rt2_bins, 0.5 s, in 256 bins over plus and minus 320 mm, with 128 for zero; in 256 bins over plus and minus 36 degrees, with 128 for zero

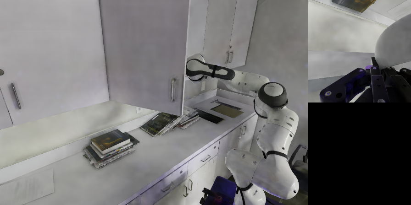R 658 -236 522, 73 40 -55, -38 91 16, 5. Camera 46 676 859, 52 -77 -38, -83 -56 0

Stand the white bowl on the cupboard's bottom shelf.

0 130 126 156 128 128 111 253
